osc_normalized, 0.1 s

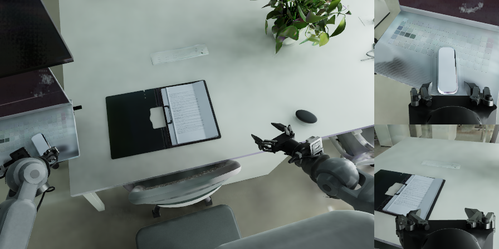R 419 -337 239, 78 22 -58, 26 -97 -1, 89. L 561 445 171, 57 23 -79, 37 -93 0, 67. Camera 121 23 1092, 41 -11 -90, -27 -96 0

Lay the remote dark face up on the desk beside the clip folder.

[0.000, 0.000, 0.000, 0.000, 0.000, 0.000, -1.00, 0.025, 0.011, -0.038, 0.003, 0.002, 0.001, -0.47]
